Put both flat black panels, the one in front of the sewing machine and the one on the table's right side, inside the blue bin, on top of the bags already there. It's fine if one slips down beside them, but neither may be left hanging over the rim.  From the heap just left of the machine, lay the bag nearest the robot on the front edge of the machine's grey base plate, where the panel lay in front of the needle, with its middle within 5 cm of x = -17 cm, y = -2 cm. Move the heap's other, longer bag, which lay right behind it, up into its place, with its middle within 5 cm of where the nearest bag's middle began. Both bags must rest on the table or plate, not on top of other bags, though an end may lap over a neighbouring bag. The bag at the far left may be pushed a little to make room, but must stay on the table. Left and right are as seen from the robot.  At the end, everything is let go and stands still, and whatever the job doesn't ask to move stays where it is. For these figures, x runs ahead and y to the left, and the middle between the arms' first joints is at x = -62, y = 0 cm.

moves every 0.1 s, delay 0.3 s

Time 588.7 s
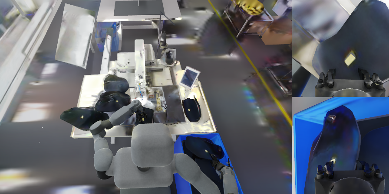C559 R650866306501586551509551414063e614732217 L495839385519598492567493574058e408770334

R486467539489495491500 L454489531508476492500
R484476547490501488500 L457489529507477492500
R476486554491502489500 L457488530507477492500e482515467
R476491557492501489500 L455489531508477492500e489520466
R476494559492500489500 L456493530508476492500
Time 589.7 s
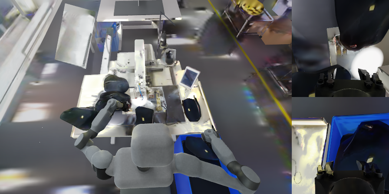C559 R641843342530594515517510402063e634724256 L455825416530589536498463593058e387774312

R482508556497500500500 L443508538500492509500
R483514554502501508500 L443510537500492509500
R489517547504503510500 L444510535500492509500
R489520543503503510500 L445509534499492509500
R489522532502503510500 L455508529499494507500
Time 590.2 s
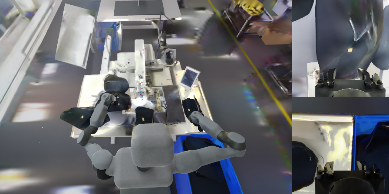C559 R632844370537593504514499401063e634723299 L427828435511591540489461592058e391772319

R491520524501503508500 L463506524500495506500
R494515513500502505500 L474505514500496504500
R495510508500502503500 L485503509499498502500
R497505502 L494501505
R499503500 L499499503
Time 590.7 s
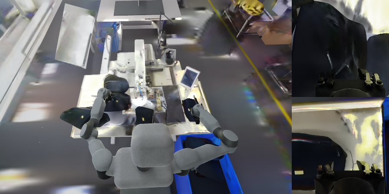C559 R627851390523597509510507401063e631734306 L405832450495591540485459590058e396766329

R500502498
R500502498
R500501498
R500501498
hold
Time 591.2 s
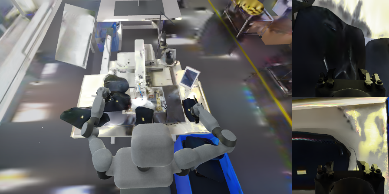C559 R626853391521597509508508401063e630737307 L402832452493592540484460590058e398764331

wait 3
R502501498499499500500 L499501500
R505502497499498501500 L499502500
R506502497 L499502500500501500500
R507503498500499500500 L500504500
R506504498e501510493 L499506499
R507505498500498500500e501512492 L499507499
R504506496 L499507498500500500500
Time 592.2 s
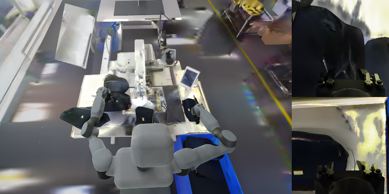C559 R627854390520598508510506401063e630737306 L402832452494591540485459590058e398764331

R503506497 L500509498
R502505500 L500510498
R501505501 L500510498
R500506501e498513496 L500510497
R500507501e498515496 L499511497
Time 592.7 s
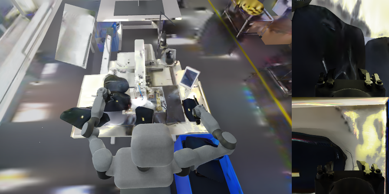C559 R629856389519598508512506401063e630741304 L402834452494591541486459590058e398765331

R499507498 L499508497
R499507498 L499506497
R500507499 L500503498
R500509500 L500503498
R500500500 L500500500
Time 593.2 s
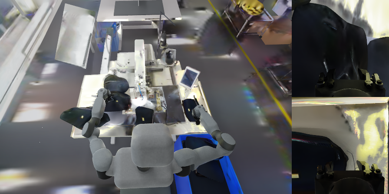C559 R629858389519598509512506401063e630744303 L402837452494591541486459590058e399766331

R500500500
hold
hold
R500501500500500500460 L499503500500500500492
R500500500500500500460 L500506500500500500491
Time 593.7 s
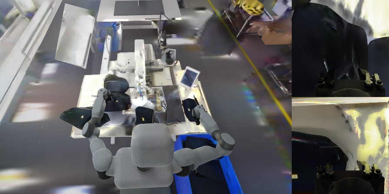C559 R629859390519598509512507401064e629745304 L402837452494591541486459590058e399766331

R500501499500500500460 L500508500500500500494
R500502498500500500465e499507496 L500506499500500500460
R500502498500500500472e499507497 L500504498500500500460
R497504497499500501482 L500502498500500500461
R498502499499500500492 L499502499500500500476
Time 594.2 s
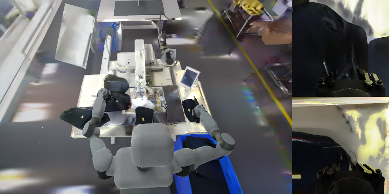C559 R630858390520598509512507401024e629745303 L402839453494591541486459590046e400766332

R498501499500500500492 L499501499500500500479
R499501500500500500492 L499501499500500500480
L499501499500500500480
hold
hold
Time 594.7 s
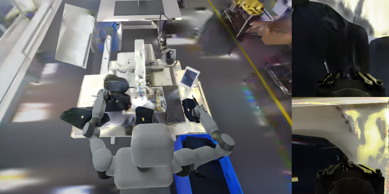C559 R630859390520598509512507401009e629746303 L402839452494591541486459590022e400766331

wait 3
R503492493500499498492 L500498498
R506483487500498496492 L501496497
R514467475500497492492 L502489496
R520454467500497488492 L505483496
R522456456502497491492 L506479497
R521464449505498495492 L508479496
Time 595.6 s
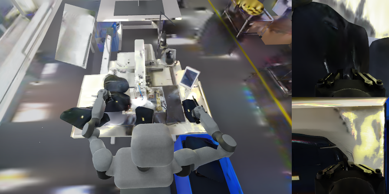C559 R630855386523597509514506401009e631742299 L401839451494591540486459590021e398766330

R525478438506500500492 L510483492501504500490
R524489434508501505492 L512485489501508500490
R526495430508502506492 L513490484501512499490
R525495430508502506492 L515493482501515499490
R519495436510502508492 L515495480501515500490
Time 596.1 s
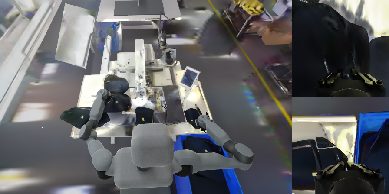C559 R635841364527595518518514403009e636719278 L404832446495591540489459591021e393766326

R521495434510503508492 L516495480501515500490
R523497434510503508492e474482433 L517496480501515500490
R523500431509503507492e471492434 L516496480501515500490
R522507437509504507492 L516496479501515500490
R520513439508503506492 L516496480501515500490
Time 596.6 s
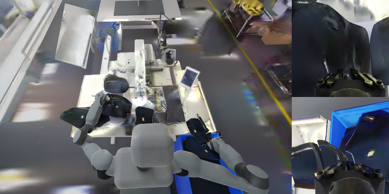C559 R640841332512593534514532406009e630700248 L410831435505591540512459591021e385767317

R518521444506502503492e484515466 L516497480500515499490
R514526448504501501492e486524468 L517497480500515499490
R510529459505501502492 L514497480501515500490e494502487
R510533461504501501492 L515497479501515500490e495503487
R510536460503501501492 L513500483501512500490
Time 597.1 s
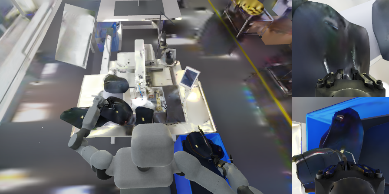C559 R645849302502589546507546412009e620701228 L416831424516591537535459584021e380766309

R508536461504500501492e495536487 L511501487501510500490
R508535463504500501492e493538487 L508506492501505499490
R509535464504501501492 L506509495
R509529470 L504509497
R509524475502500500492 L503507499
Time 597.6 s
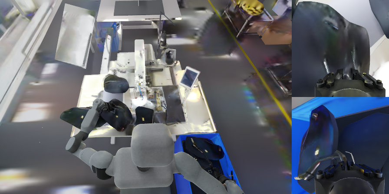C559 R646866282498585553505553416009e618716221 L422832415524591533552459575022e377767304

R507514485 L502505500
R508510488 L502505499
R506503496 L501502500
R506500498
R505498499
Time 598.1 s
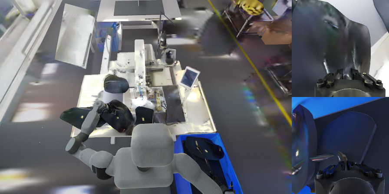C559 R647878269496582557503557418009e616730218 L423836413524591534552458574021e377768302

R505498499
R505498499
R505498499
R505498500
R503498500
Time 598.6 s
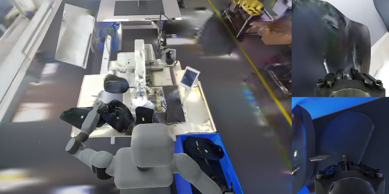C559 R647879269496582557503557418009e615731218 L423836413524591534552458574021e377768302

R502499500
hold
hold
R500500500501500500540 L501500500500500500539
R500500500501500500540 L500499500500500500539
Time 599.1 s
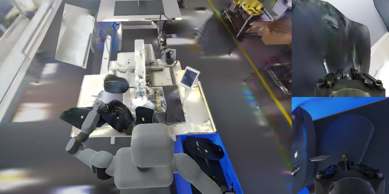C559 R648878269497582557504557418009e615731218 L423836413524591534552458574021e377768302

R499499500500501500540 L500498500500500500533
R498498500500500500528 L499496501500500500513
R499488503500500500515e506486505 L499492501
R501480505501500500507e508478507 L500488502
R499465510 L499479502
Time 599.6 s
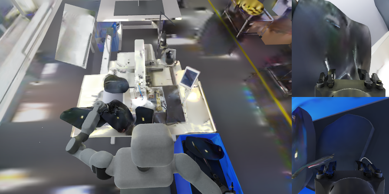C559 R648878268497582557504557418052e615729218 L423837413524591533552459575057e377768303

R499453512 L499472502
R499448512 L497466498
R499448510 L498464494
R499456508 L497468492e493494493
R500464506 L498472493e495496493
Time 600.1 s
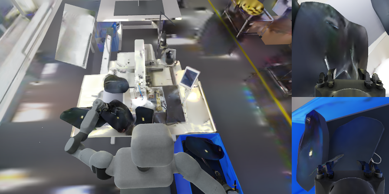C559 R648863273498581558503558419063e617716220 L423830412524591532552460575058e375766302

R500476504 L499482494
R500484502 L499489497
R500493500 L500494498
R500497500e503495506 L500496500
Re503497506 L499498500
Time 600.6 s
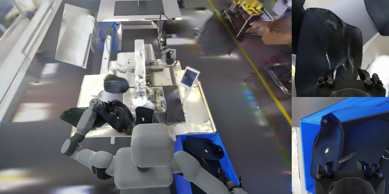C559 R648846277497582558504558418063e615699221 L421818408524591533552459575058e372763300

hold
hold
L500498501
hold
hold
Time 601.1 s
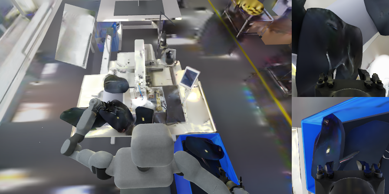C559 R648844277498582558504558418063e615697223 L421817408524591533552459575058e372762300

hold
hold
hold
hold
hold
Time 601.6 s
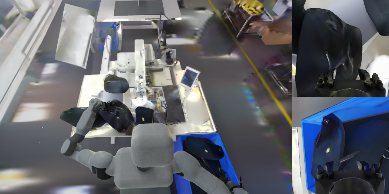C559 R648844277497582558504558418063e615697223 L421817408524591533552459575058e372762299

hold
hold
hold
hold
hold
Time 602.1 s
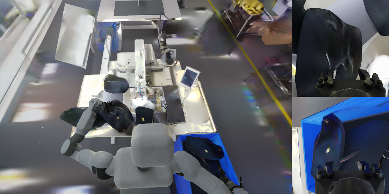C559 R648844277497582558504558418063e615697223 L421817408524591533552459575058e372762299

done
